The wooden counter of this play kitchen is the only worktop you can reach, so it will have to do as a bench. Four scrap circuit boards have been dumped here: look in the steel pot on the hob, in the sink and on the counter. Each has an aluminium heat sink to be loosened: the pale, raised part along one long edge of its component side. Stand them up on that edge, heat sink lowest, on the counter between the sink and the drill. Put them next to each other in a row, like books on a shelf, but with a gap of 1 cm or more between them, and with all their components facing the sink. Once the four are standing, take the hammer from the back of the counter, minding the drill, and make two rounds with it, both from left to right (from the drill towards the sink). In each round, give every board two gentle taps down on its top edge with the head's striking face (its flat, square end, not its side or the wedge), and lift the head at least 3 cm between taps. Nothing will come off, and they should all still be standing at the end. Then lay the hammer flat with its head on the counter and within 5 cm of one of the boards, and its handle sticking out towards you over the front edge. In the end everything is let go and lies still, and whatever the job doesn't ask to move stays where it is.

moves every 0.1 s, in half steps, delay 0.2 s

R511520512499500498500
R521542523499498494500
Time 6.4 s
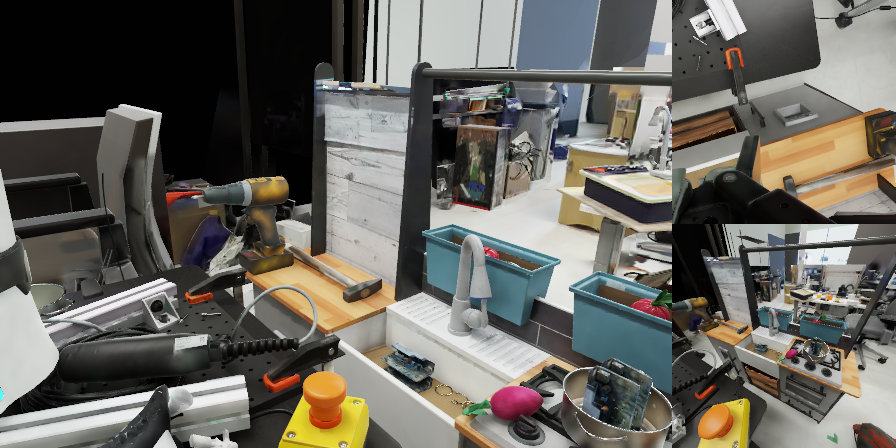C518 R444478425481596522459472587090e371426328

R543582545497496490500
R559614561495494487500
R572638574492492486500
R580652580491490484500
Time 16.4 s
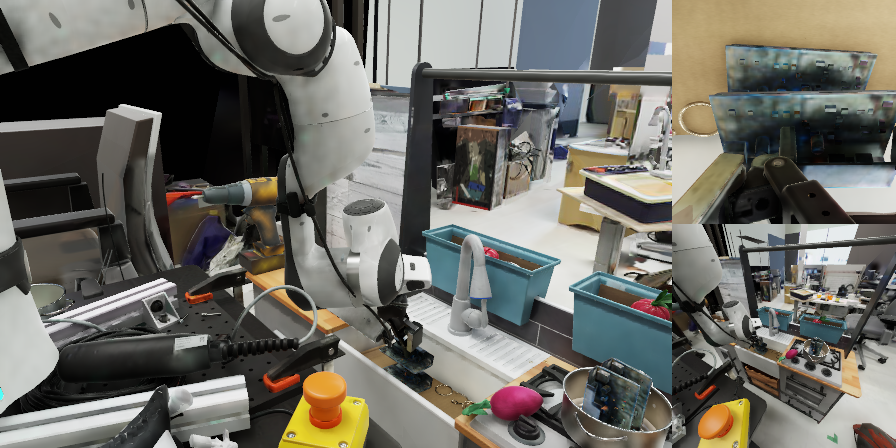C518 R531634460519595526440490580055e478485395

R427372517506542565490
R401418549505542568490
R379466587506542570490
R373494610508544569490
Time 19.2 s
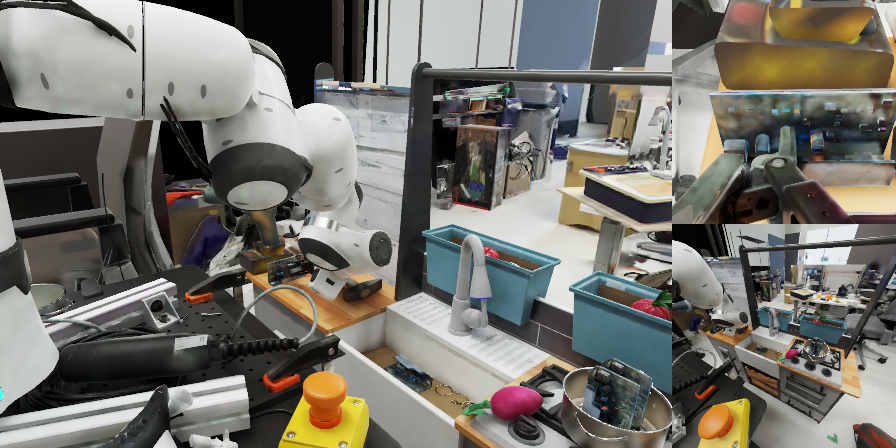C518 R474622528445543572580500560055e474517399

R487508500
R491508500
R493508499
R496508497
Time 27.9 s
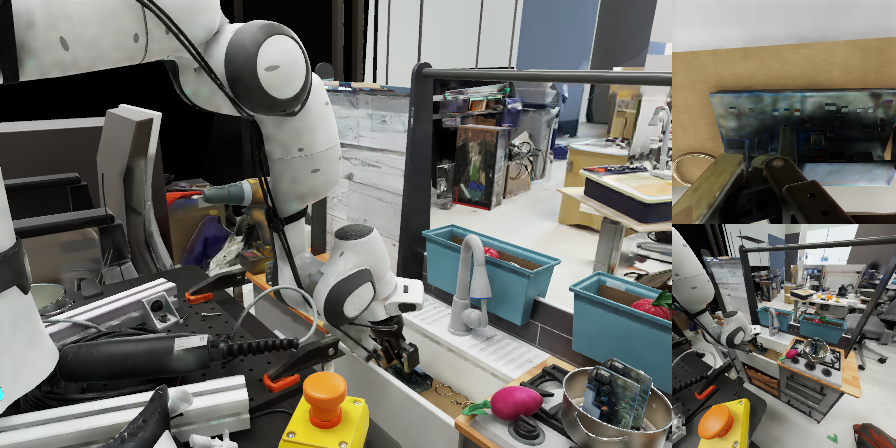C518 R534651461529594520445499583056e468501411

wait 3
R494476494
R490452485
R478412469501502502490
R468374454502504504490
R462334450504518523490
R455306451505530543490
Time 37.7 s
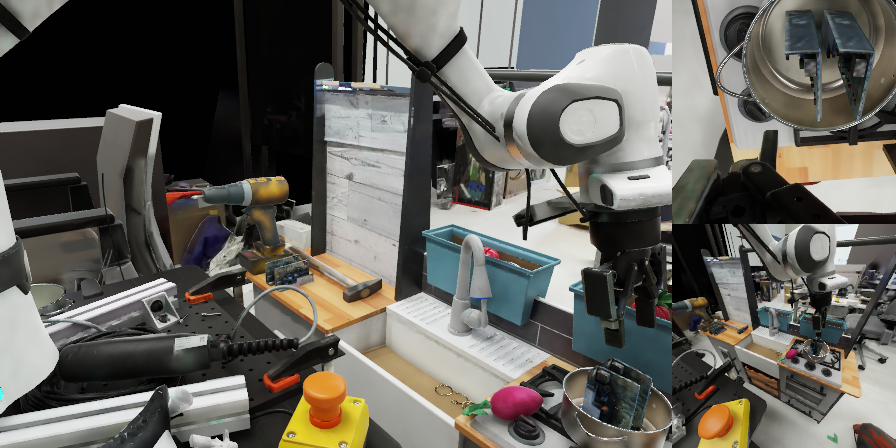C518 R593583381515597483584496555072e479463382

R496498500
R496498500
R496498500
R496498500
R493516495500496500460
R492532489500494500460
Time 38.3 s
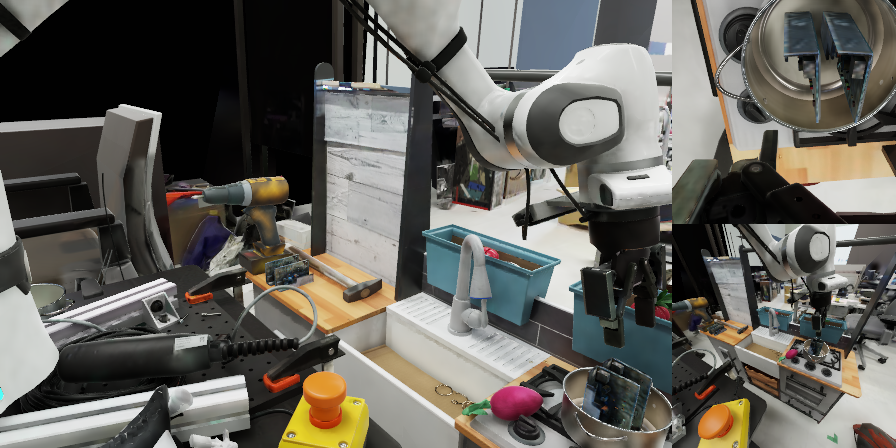C518 R593583381515597483584496555072e479463382

R492550486500492500460
R500562484499490498460
R509572484501490497470
R516576484500492496480
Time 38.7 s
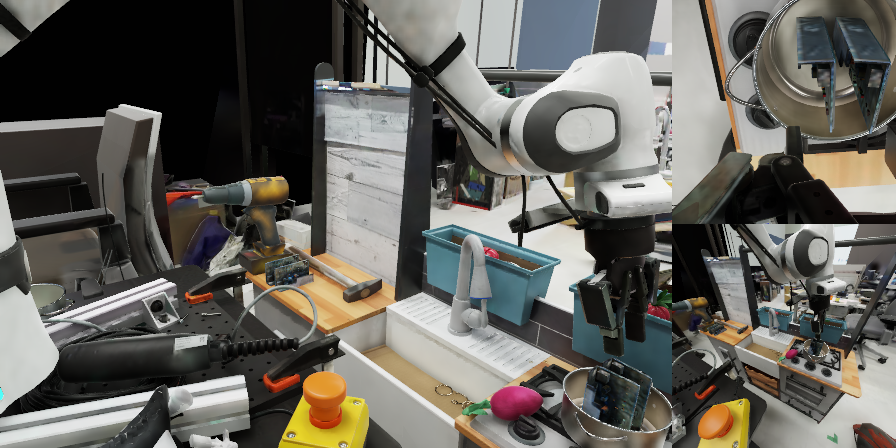C518 R591587380514598483583498555040e480464382

R522572486502494495490
R528566489502494495500
R529546495502494495500
R519544494501494497500
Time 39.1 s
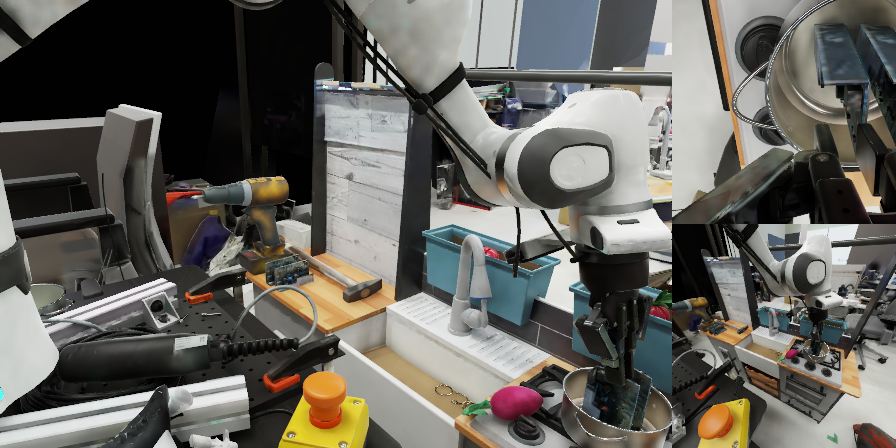C518 R591595378515597483583498556019e482469381

R513544491
R509544491
R506544490
R506544490
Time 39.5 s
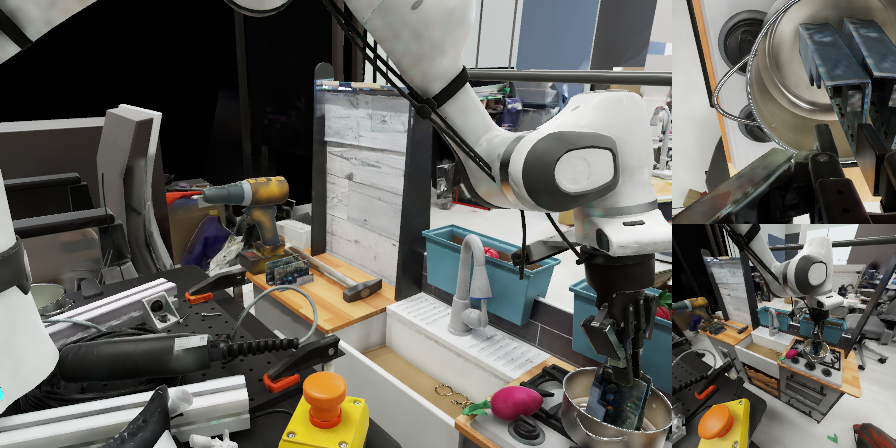C518 R593595378516597483583497556019e482470381

R506544490
R506544490
R506544490
R503544489
R503544489
R503544489
R503544489
R500500500500500500500
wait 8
R496502497
R493502495
R489500492
R487498493
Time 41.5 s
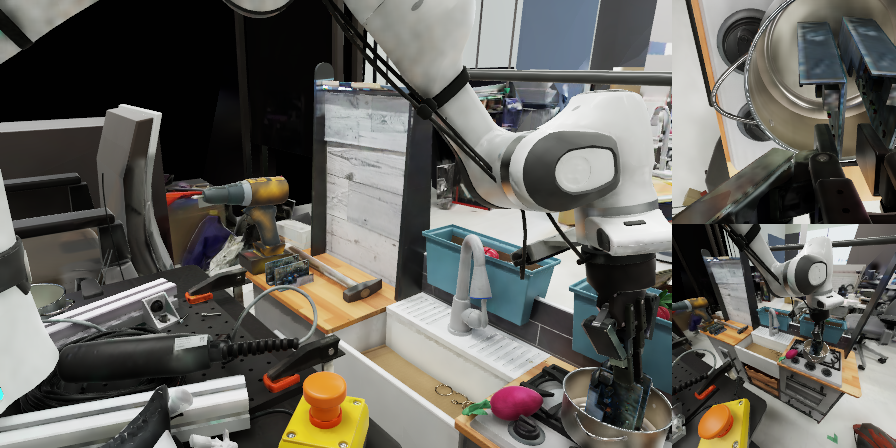C518 R593595378516597483583497556019e482470381

R492490498
R496482502502496499500
R502480508502494499500
R502482512502494499500
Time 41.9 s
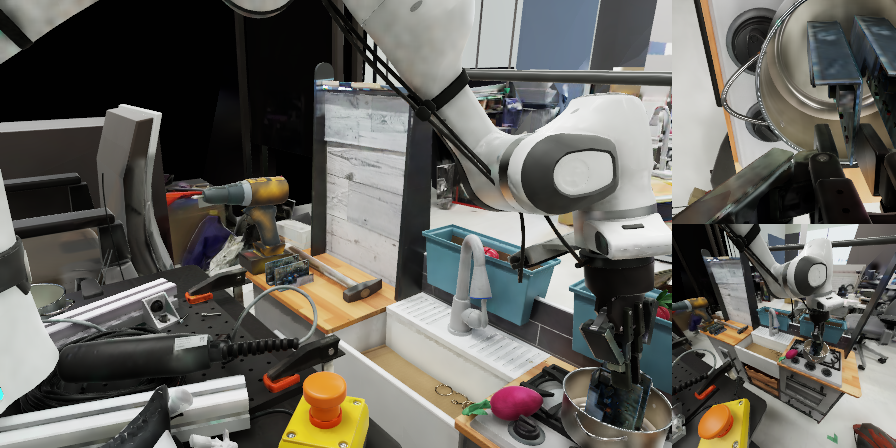C518 R592596377515597482583498556019e482470381

R500486509502494499500
R499490507
R497492504
R496492502
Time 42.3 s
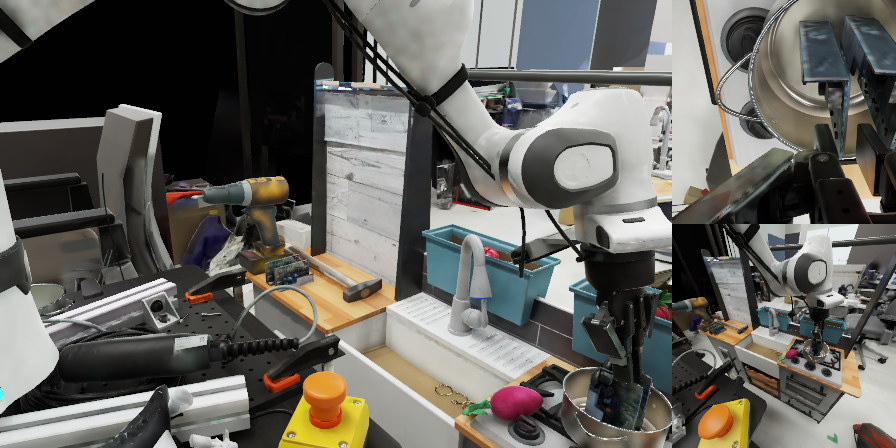C518 R592594378516597483582497557019e482469382

R498492501
R498492501
R496494502
R496496502
hold
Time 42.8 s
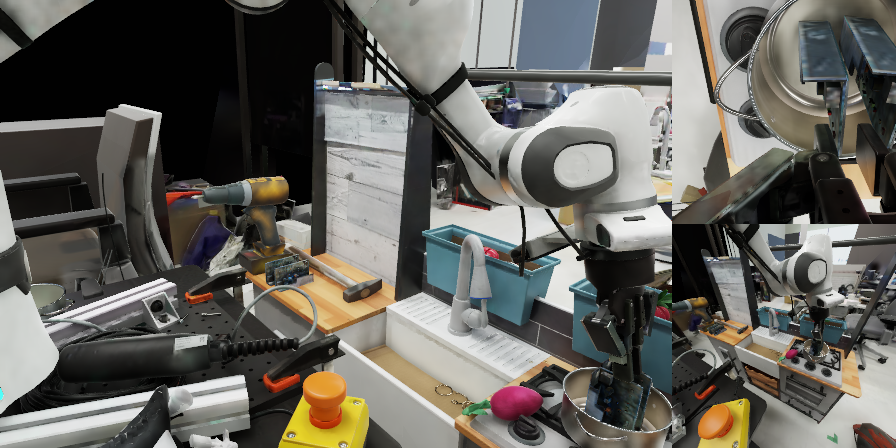C518 R592594378516597483581497558019e482469382

hold
hold
R502502504
hold
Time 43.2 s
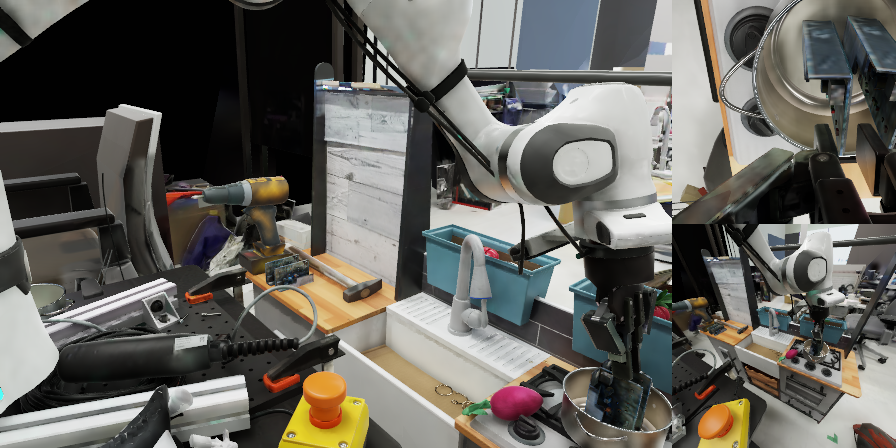C518 R592593378516597483581497558019e481468381

hold
hold
hold
R504508495502498499505
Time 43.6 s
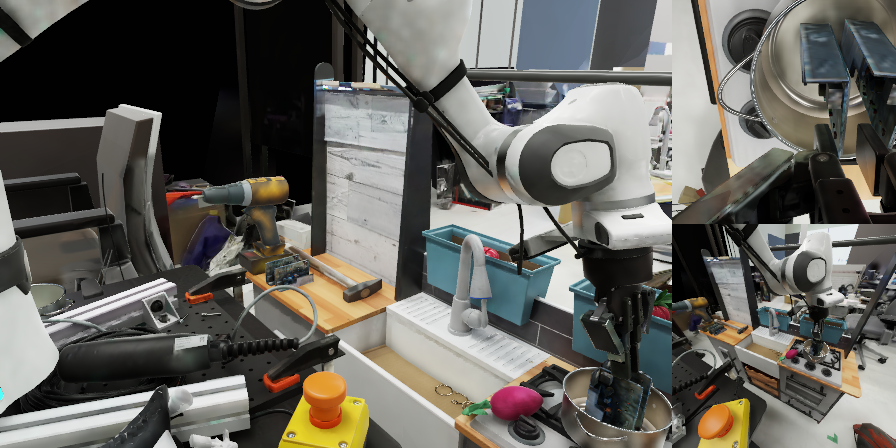C518 R592593379516597483581497558019e481468381

R507514492502498499505
R509524491
R511532487501498497500
R515542490
R515550490
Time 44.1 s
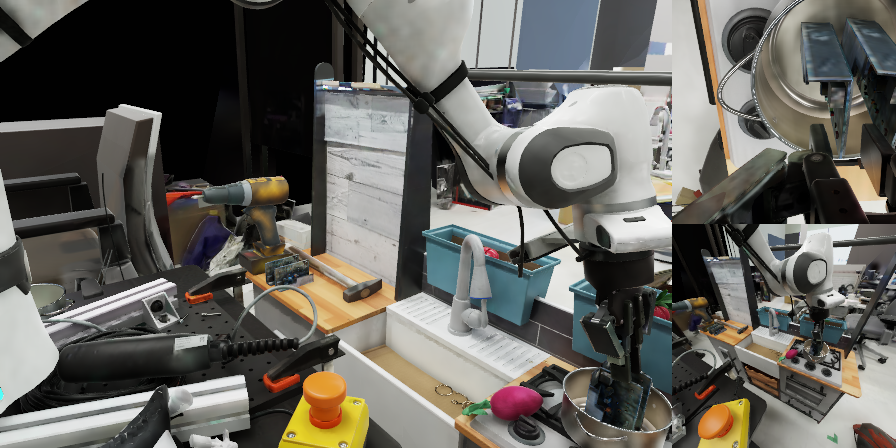C518 R592594378516597484581496559024e482469381

R515542494
R517530498
R519518501
R519512501
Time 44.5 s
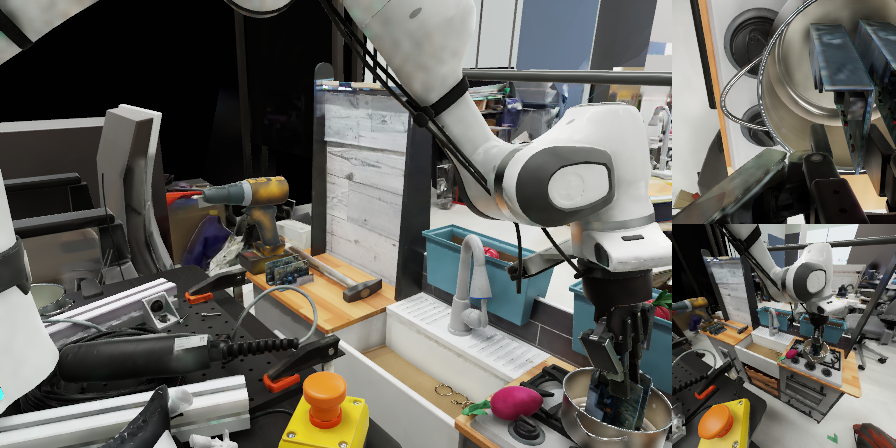C518 R591599376517597484580496559024e483471380

R519510501
R516510500
R511510499
R506508499
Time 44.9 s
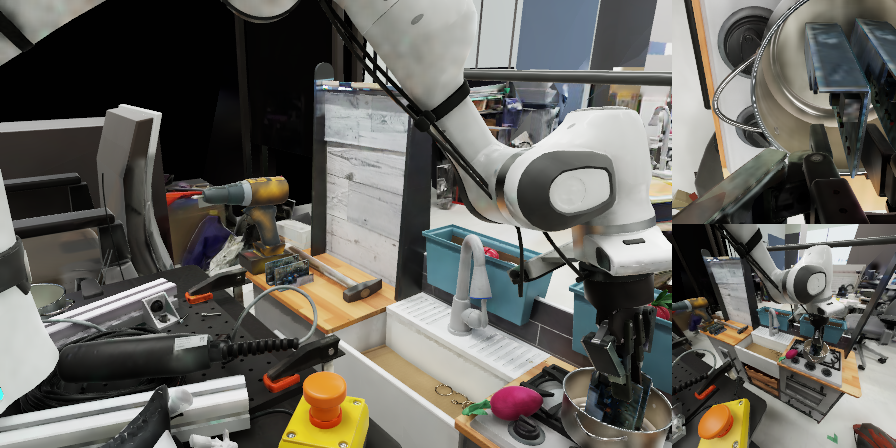C518 R593600377518597484580495559024e483472380

hold
hold
R496496502
R496496500
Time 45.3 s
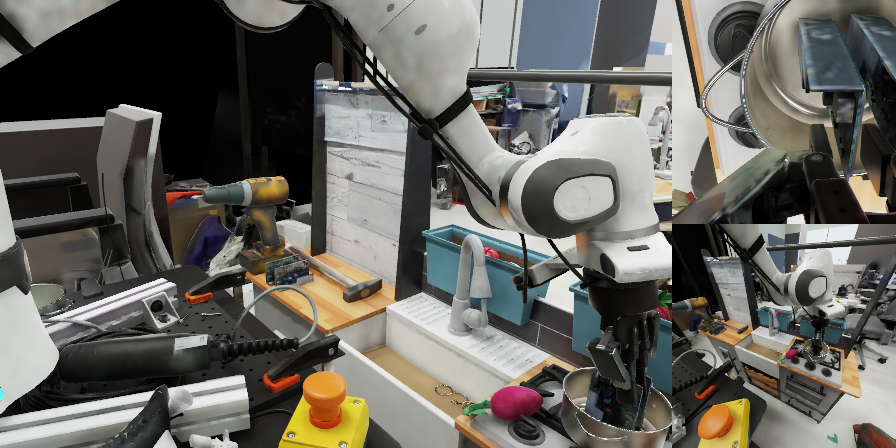C518 R594601376518597484580495560024e484474380

R496496500
R496496500
R496496500
R496496500
R496496500
